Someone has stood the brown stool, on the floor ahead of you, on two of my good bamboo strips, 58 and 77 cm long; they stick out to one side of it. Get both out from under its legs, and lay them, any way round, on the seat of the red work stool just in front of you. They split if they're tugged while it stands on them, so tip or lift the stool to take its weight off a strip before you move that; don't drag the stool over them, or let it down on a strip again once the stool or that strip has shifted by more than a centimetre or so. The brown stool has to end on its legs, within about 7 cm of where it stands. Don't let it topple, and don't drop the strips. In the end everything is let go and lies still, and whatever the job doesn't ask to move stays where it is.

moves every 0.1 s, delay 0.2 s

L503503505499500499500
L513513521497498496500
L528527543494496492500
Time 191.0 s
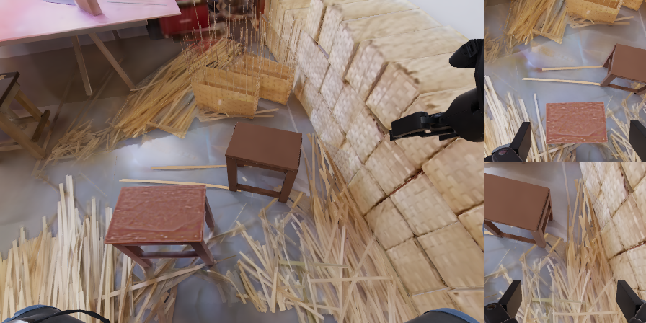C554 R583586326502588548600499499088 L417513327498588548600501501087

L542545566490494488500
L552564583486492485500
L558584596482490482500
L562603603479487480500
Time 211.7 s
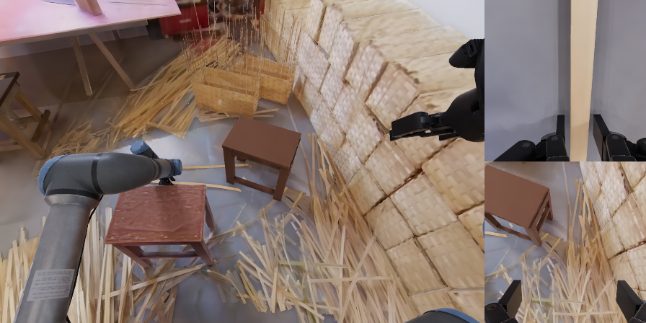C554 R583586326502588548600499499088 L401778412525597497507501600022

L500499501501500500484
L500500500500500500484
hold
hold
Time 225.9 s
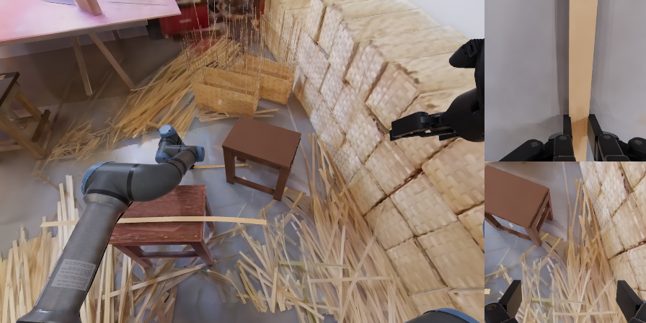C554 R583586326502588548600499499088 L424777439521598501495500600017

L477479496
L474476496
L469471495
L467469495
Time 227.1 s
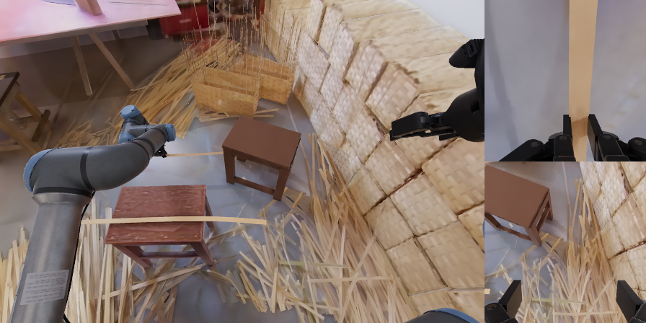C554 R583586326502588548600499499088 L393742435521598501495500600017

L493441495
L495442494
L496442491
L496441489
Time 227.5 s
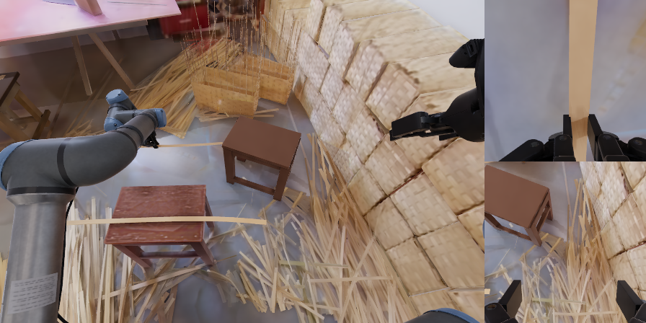C554 R583586326502588548600499499088 L390721434521598501495500600017

L496442485
L497443482
L498445477
L498446475
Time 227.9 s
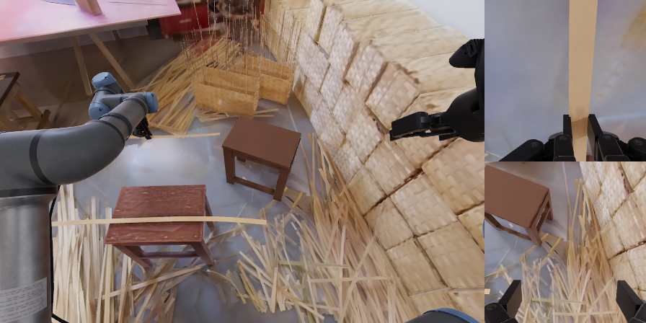C554 R583586326502588548600499499088 L388700430521598501495500600017

L498456479
L499466484
L500483492
L500493496
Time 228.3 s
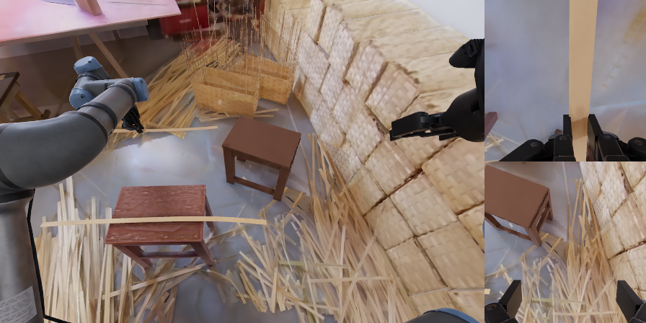C554 R583586326502588548600499499088 L388682422521598501495500600017

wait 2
L501501497
L505500491
L510498483
L516495474
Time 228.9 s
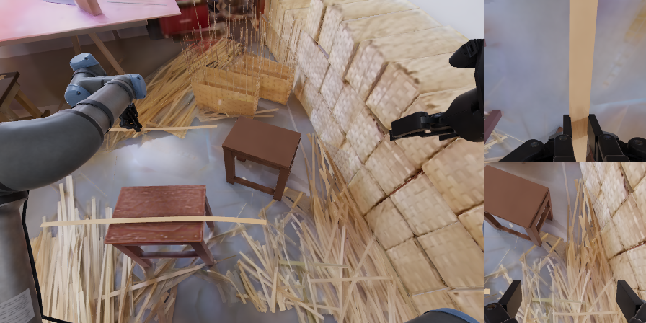C554 R583586326502588548600499499088 L388679420521598501495500600017

L520495465
L524496455
L526497446500501500490
L527498438
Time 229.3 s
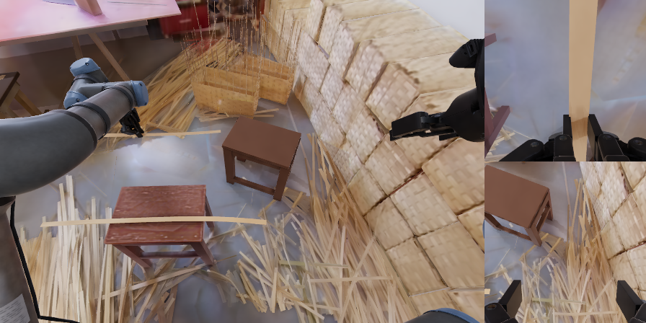C554 R583586326502588548600499499088 L393678410521598501495500600017

L526500432
L526502427
L524504424
L522506423500501500490
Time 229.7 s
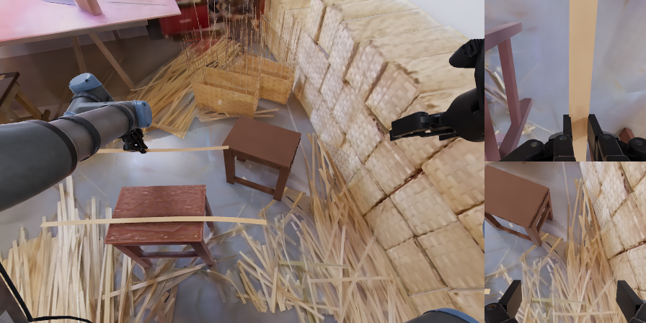C554 R583586326502588548600499499088 L403678387521598500496501600017

L519508424
L516509429
L513509436
L510508447
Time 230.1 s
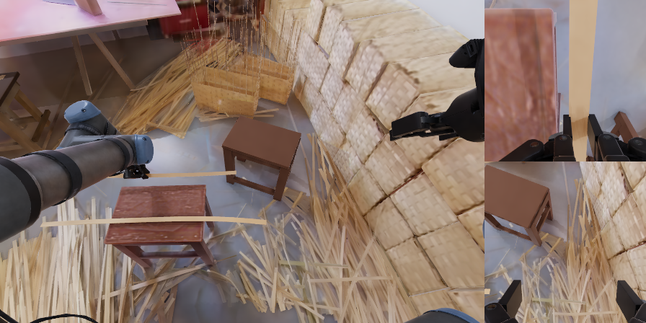C554 R583586326502588548600499499088 L410680359521598500497501600017

L507507459
L505504475
L503502489
L502500498
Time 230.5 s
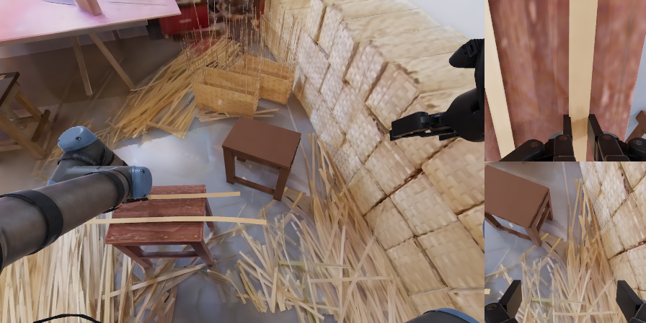C554 R583586326502588548600499499088 L414683341521598500497501600017

hold
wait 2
L500503500
L500510500
L500513499
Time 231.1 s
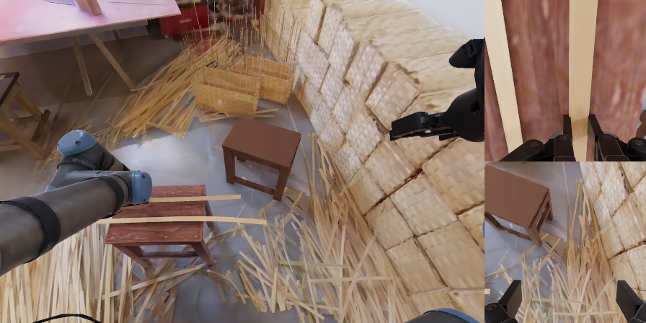C554 R583586326502588548600499499088 L414683339521598500497500600017

L500509499
L500503499
hold
hold
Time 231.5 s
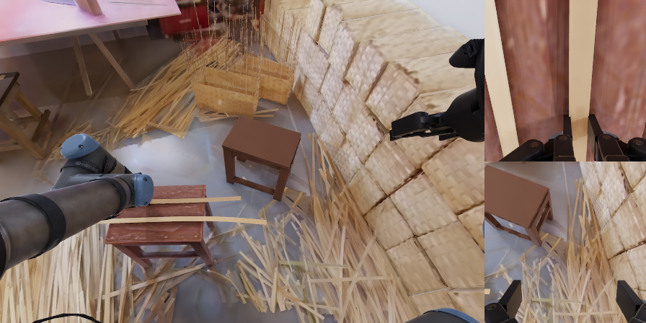C554 R583586326502588548600499499088 L414686339521598500497500600017

hold
L500500500500501500514
L500500500500501500513
L500500500500500500513
L500500501500500500505
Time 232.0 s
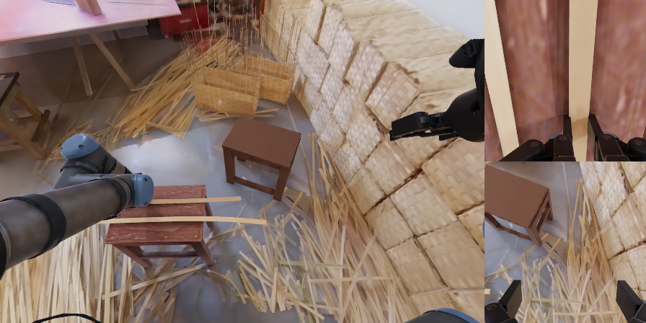C554 R583586326502588548600499499088 L414686339521598500497501600021

hold
hold
hold
hold
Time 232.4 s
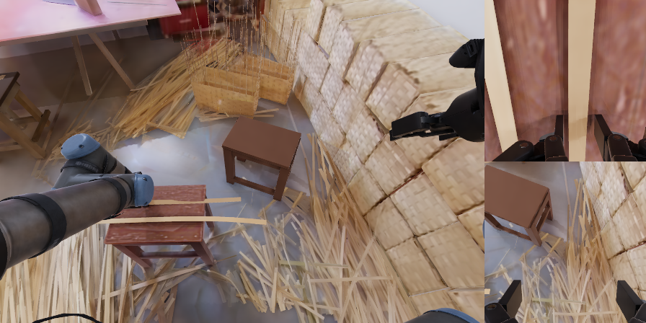C554 R583586326502588548600499499088 L414686339521598500497501600030

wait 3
L500485500
L500470500
L500450500501500500540
L500442500501500500540
L500442500501500500540
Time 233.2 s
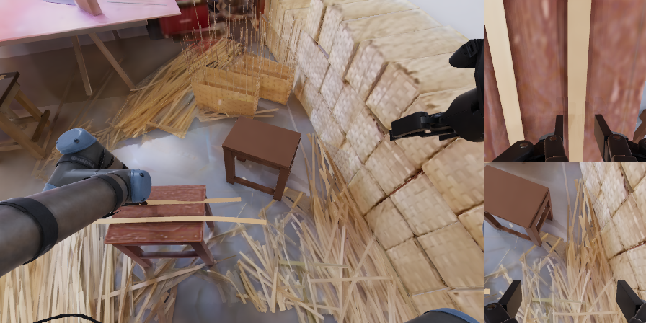C554 R583586326502588548600499499088 L414682339521598500497501600030

L500448500500500500540
L500470500500500500529
L500487500500500500516
hold
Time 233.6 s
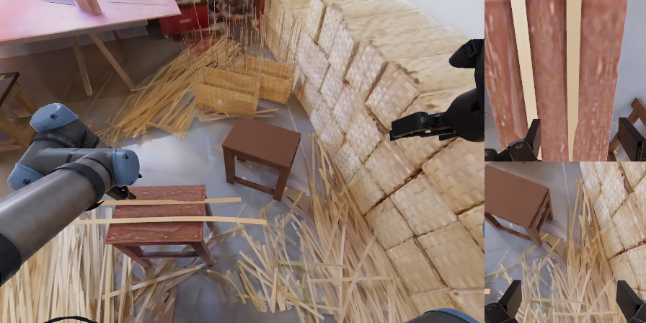C554 R583586326502588548600499499088 L414660339521598500497500600077

hold
hold
hold
hold
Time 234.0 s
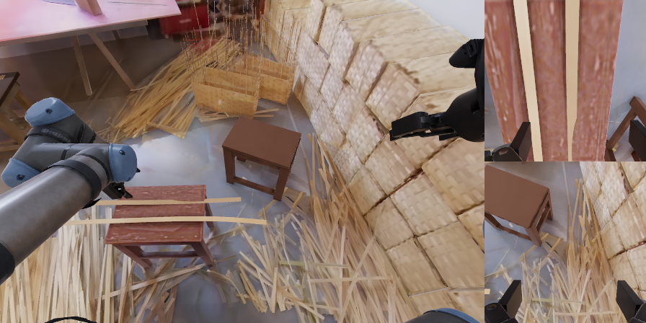C554 R583586326502588548600499499088 L414659339521598500497500600087

hold
hold
hold
hold
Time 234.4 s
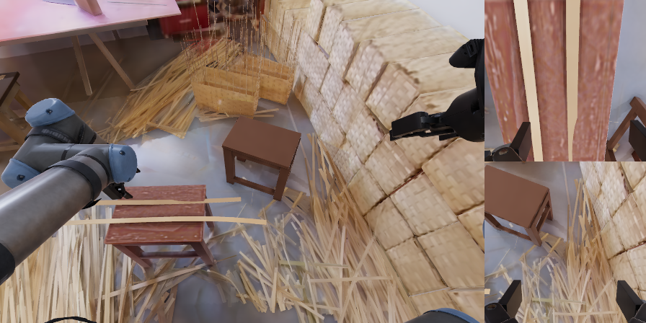C554 R583586326502588548600499499088 L414659339521598500497500600087

hold
hold
hold
hold
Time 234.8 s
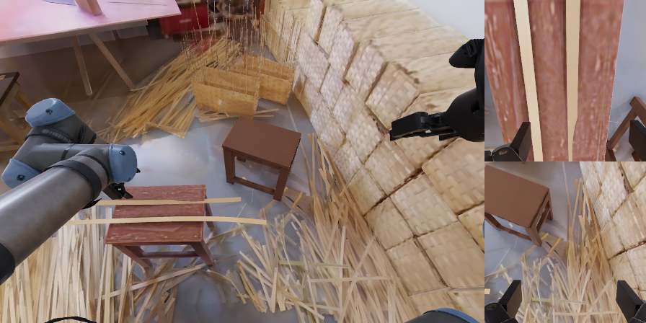C554 R583586326502588548600499499088 L414659339521598500497500600087

done
